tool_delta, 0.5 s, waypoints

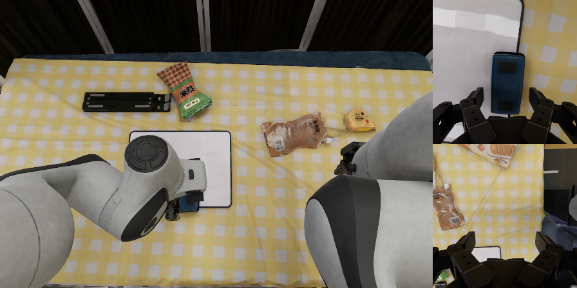R 211 551 117, 0 100 1, -7 1 -100, 85. L -122 794 171, 0 100 0, 10 0 -100, 65. Camera 858, -2 93 37, 100 2 0

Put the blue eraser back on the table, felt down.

L501503500500500500509
